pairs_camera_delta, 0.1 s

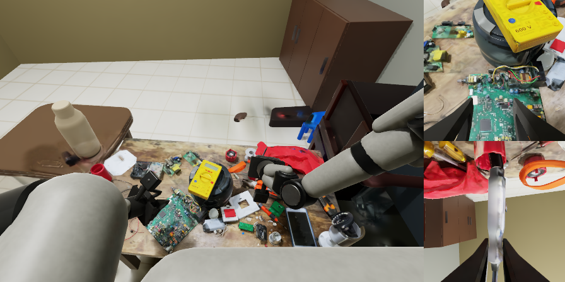R 170 71 720, 6 -17 98, -99 -15 4, 14. L -157 181 662, 54 1 84, 70 56 -45, 40. Base. Camera 746, -1 -69 -72

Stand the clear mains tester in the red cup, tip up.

R: position x=-1 y=+8 z=+8 rotation rx=-0.7 ry=-0.2 rz=+0.4 grip=-14 | L: position x=+0 y=+0 z=+0 rotation rx=-0.1 ry=+0.1 rz=+0.0 grip=+1 | base forward=+0 left=+0 turn_left=+0.0
